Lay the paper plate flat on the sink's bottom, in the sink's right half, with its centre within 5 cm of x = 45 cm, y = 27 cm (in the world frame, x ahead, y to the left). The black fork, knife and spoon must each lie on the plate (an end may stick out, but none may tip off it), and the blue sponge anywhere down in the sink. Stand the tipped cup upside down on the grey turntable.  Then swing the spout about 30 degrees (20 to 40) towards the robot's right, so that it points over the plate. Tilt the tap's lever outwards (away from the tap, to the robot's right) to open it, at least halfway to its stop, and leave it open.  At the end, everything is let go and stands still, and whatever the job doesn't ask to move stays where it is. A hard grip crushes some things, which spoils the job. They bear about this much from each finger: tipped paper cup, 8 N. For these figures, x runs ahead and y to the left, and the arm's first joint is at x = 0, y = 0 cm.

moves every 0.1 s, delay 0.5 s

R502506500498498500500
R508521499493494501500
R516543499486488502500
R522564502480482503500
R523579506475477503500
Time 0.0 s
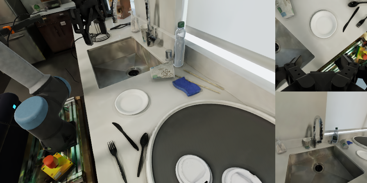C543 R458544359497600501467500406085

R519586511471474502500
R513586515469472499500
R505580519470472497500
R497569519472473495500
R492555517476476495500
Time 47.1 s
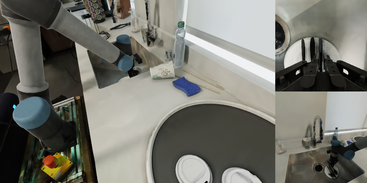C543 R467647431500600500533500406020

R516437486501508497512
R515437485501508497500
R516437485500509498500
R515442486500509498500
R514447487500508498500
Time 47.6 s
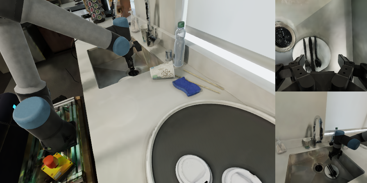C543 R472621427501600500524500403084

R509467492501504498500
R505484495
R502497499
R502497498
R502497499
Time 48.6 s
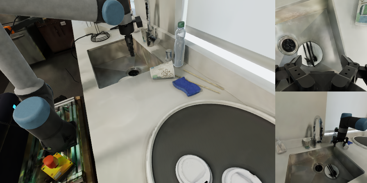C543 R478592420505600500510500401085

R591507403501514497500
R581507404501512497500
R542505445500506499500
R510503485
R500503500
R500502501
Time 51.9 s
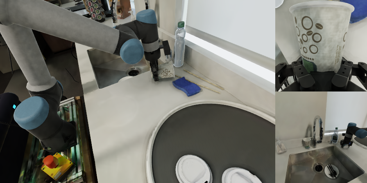C543 R507614389509600500497500400062

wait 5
R500487499
R500474498
R503464490499499502500
R506463482497497504500
R510465468493493508500
R511467460491491511500
R513468452489490513500
R514469450490490513500
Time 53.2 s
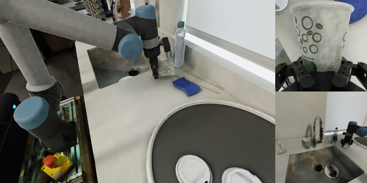C543 R507607388508600499497500400062

R514469449489489513500
R514469450490489513500
R514469450489489513500
R514469449490490513500
R514470449489490513500
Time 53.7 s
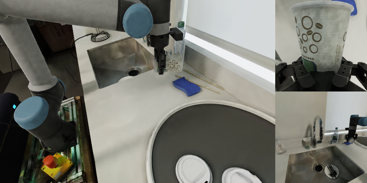C543 R511591370492599486511487401062

R515470449490490514500
R515470450489489514500
R515469450490490514500
R513472454490491512500
R512475458492492511500
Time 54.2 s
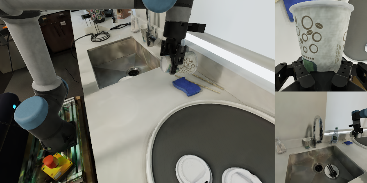C543 R517576347476592468531476408062

R508487475495494506500
R504495489498497503500
R501502499
hold
R501502500
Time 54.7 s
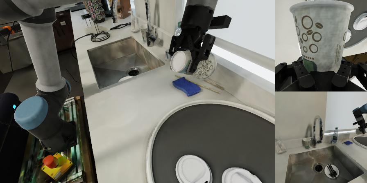C543 R522563325465579450550470418062

R501502500
hold
hold
hold
hold
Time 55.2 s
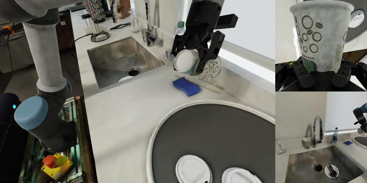C543 R523561322464577448552470420062

R499503498498500502500
R495509492494498507500
R490517483488495514500
R488523476482491521500
R490526472478487526500
R496527472476483529500
R504527474477479530500
R513528480479476530500
R519530486483475527500
R521530493487477524500
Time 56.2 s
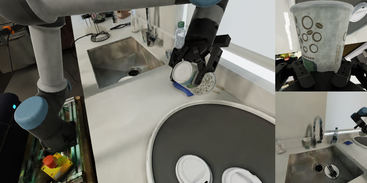C543 R519569314454555431567470432062

R518526497492481518500
R512518500495488512500
R505509501498494505500
R501503502
hold
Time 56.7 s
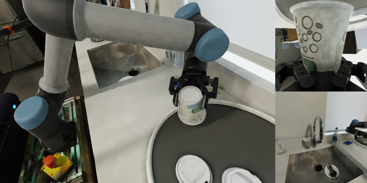C543 R524581305469512406594491468062

hold
hold
hold
hold
hold
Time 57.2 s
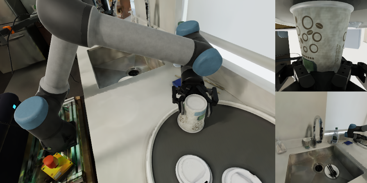C543 R528586304479505402598500479062

hold
R500499500500500500523
R500499500500500500523
R500500500500500500522
R500500500500500500509
R501488502
R501477504
R502467510501503497500
R503466514502505495500
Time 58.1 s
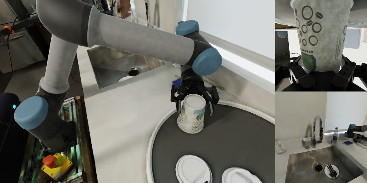C543 R527586305479505402598500479085

R504472520503509490500
R504480522503511488500
R504485525503513486500
R504486525503513487500
R505487525504513487500
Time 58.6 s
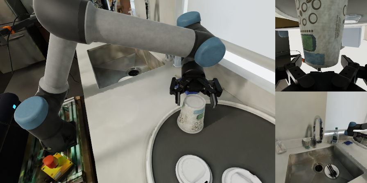C543 R528576308476507403597497476085

R505488525504514487500
R505489523504513488500
R504490521503511489500
R503496512501506494500
R502500505500502498500
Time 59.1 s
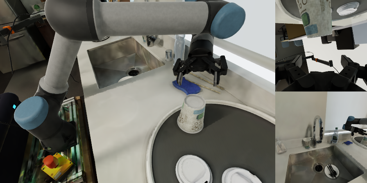C543 R530568318461518410588480458085

R501503500
R501502500
R501502500
R501502500
hold
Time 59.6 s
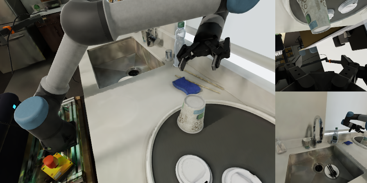C543 R531563326452527417578470445085

R500502501500501499500
R498506502500503495500
R495511504501507489500
R492517506501510484500
R491521509502514479500
R490526512502517475500
R491529514503520471500
R493532517503523469500
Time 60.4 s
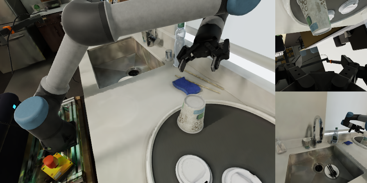C543 R530566327451529418575466443085

R496534520505525468500
R500534523506526467500
R503533525507527467500
R508530527508528468500
R511527528510528469500
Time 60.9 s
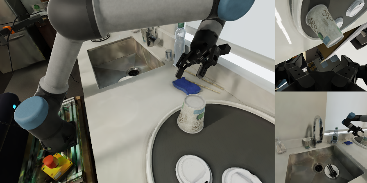C543 R527578333447553433539445426085

R513522528511527470500
R514517527512525472500
R515511527513523475500
R515506525513521478500
R514502522512519481500
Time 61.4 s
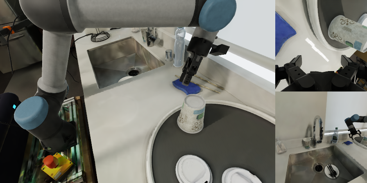C543 R530594346460583462476450417085

R512499518511516484500
R509497515510512487500
R506496511508509490500
R503497506505506494500
R501497501502503497500
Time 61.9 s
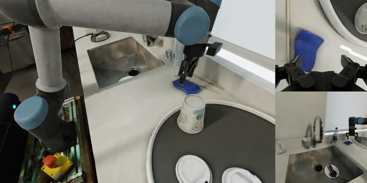C543 R536600359487598489434483427085

R500498498
R500498497
R500498497
R500499497
hold
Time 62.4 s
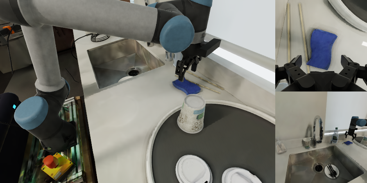C543 R539599364500600500424500435085

hold
hold
hold
R500514500
R500540501500499500500
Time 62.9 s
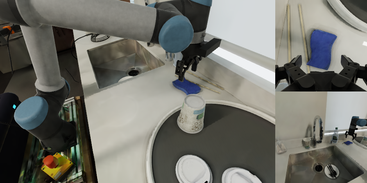C543 R539599363500600500424500435085

R500552501500498500500
R499536501
R499513501
R499502501
R500502501
R500502501
hold
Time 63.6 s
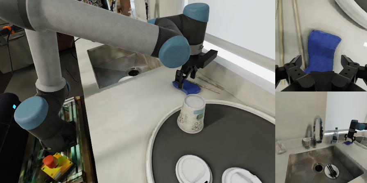C543 R539612363501600500425501434085

hold
hold
R500500501500500501460
R500500501500500501460
R500500501500500500460
R500500500500500500460
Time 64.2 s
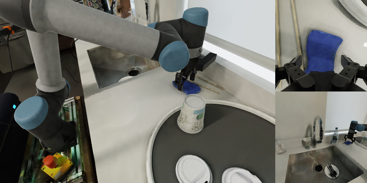C543 R539612363500600500425500434085

R500500500500500500460
R500499500500500500460
R500500500500500500460
R500500500500500500460
hold
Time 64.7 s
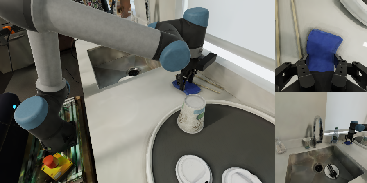C543 R539613364500600500425500434050

hold
hold
hold
hold
hold
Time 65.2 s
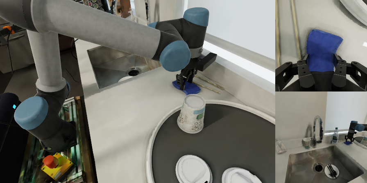C543 R539613364500600500425500434050

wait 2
R498488501
R497476502
R486463511500498500490
R476459518500495500490
R466458526500493499490
R464461527500493499490
R462463529500493500490
R461463528500493500490
R461463528500492500490
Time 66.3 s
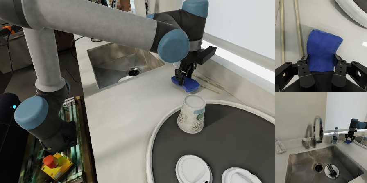C543 R535602367499600500427500432049

R461463528500493500490
R465467526500493500490
R468469524500494500490
R482481514500496499490
R492490506
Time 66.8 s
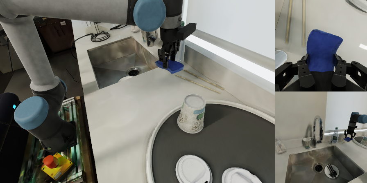C543 R518585380500600500435500424049

R500498500
hold
hold
hold
R499505506500498500490
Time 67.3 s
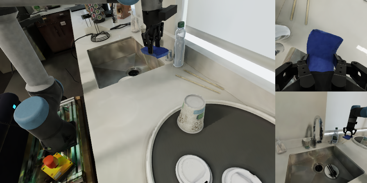C543 R507575388500600500441500419049

R493521525500493500490
R482546553500485500490
R465570578500477500490
R445589594500470500490
R423600599500466501490
R443568564499477501490
R430569558499477501490
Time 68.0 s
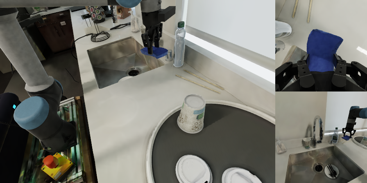C543 R505581396500600500447501415049

R412575555500473500490
R421567547500476500490
R419559534500477500490
R414558525499477500490
R389571525499472501490
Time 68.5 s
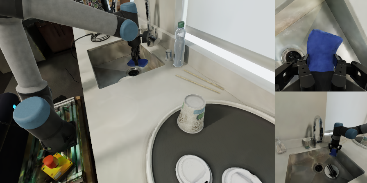C543 R481614431501600500484500401049

R413553511499478500490
R445533503500486500490
R475516500500493500490
R494506499
R499503499
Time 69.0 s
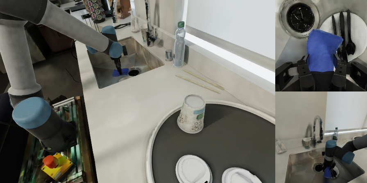C543 R437646451501600500527500404049

R499502499
R499502499
R499502499
hold
hold
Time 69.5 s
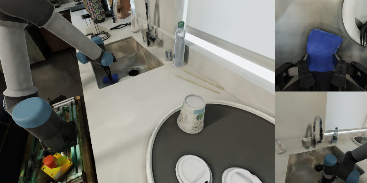C543 R423654452500600500538500408049

hold
hold
R500500499500500500529
R500500499500500500529
R500500500500500500529
R501499501500500500521
R501499501500500500509
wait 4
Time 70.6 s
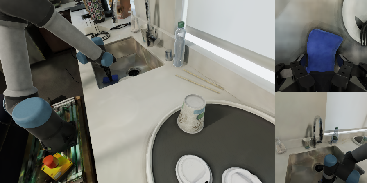C543 R423654452500600500539500408078

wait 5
R500486500
R500472500
R500452500
R500442500
R502435500
R504435501
R509439502501500499500
R512442502503499497500
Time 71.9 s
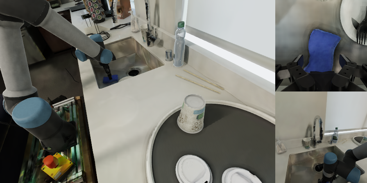C543 R423646452500600500539500408078

R514455502507495492500
R513464502511492488500
R514471503512490485500
R515471503512491485500
R517470503512491485500
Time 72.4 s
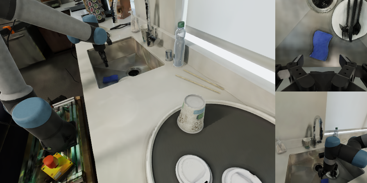C543 R426618452501600501539501408078

R518470502513491485500
R519469502513490485500
R520469502512490485500
R520469503512490486500
R520469503512491486500
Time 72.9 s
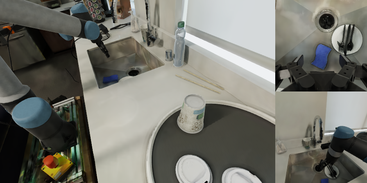C543 R432603454521596520552507415078

R520470502513491485500
R519469502513491485500
R519469502513490485500
R519469503512490486500
R519470502512491485500
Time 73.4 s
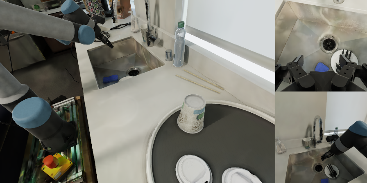C543 R441588456537583543566509426078

R519469502512491486500
R518472502511492487500
R516475502510492488500
R509487501506495493500
R504497500503498497500
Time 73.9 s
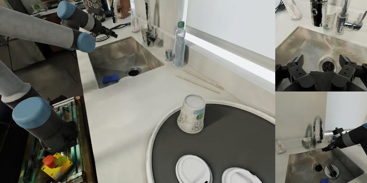C543 R450573457546562564578505438078

R500503499
R500503499
R500503499
R500503499
hold
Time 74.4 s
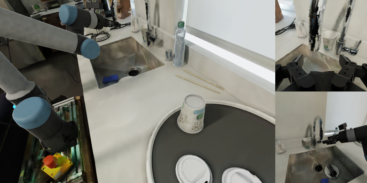C543 R456563458547545576585500447078

hold
hold
hold
R504494507
R508489514
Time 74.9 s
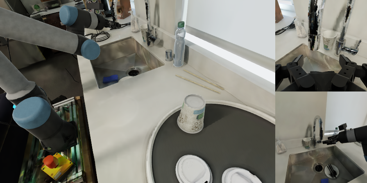C543 R456564458548545575584501446078

R511484520
R511483521
R512486513
R512490505
R511496494
R510497491
R510498487
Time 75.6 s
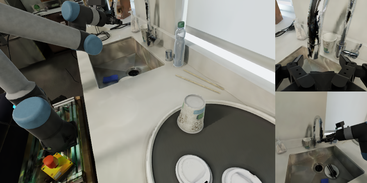C543 R459560463548545575584500446078

R511498486
R510498485
R510498485
R510499485
R510499486
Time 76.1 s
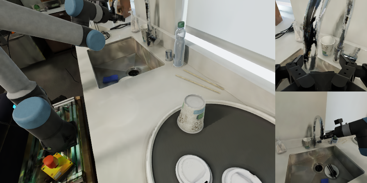C543 R464558462547545576585501447078

R510499486
R510499486
R511499486
R511499487
R511499487
